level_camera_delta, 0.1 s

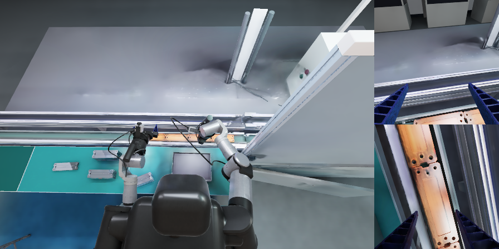R 68 1183 462, -26 95 18, 25 -12 96, 64. L -267 1010 482, 15 30 94, 99 2 -16, 103. Camera 1222, -2 90 43, 100 2 0

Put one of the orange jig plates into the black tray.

R500505501500500500499
